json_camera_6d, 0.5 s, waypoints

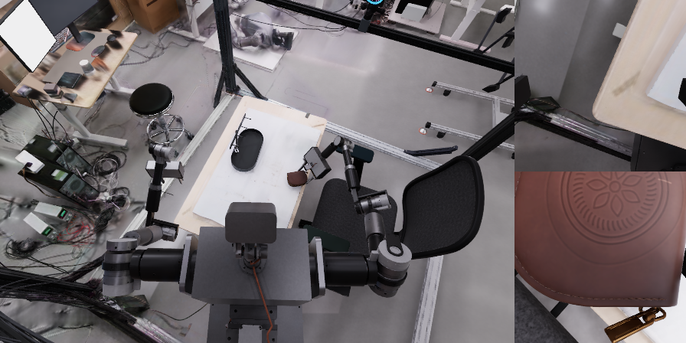R 260 24 1543, -47 59 66, -38 -81 45, 81. L -427 50 1382, -1 50 87, 100 2 0, 82. Camera 1408, -1 -48 -88
{"right": {"position": [0.260, 0.024, 1.543], "rotation": [-0.796, 0.032, -0.604, -0.376, -0.808, 0.454], "gripper": 0.081}, "left": {"position": [-0.427, 0.050, 1.382], "rotation": [0.018, -0.869, 0.495, 1.000, 0.023, 0.003], "gripper": 0.082}}

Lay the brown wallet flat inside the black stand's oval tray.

{"right": {"position": [0.212, -0.033, 1.478], "rotation": [-0.857, -0.200, -0.476, -0.062, -0.876, 0.479], "gripper": 0.076}, "left": {"position": [-0.429, 0.048, 1.381], "rotation": [0.018, -0.869, 0.495, 1.000, 0.022, 0.003], "gripper": 0.082}}
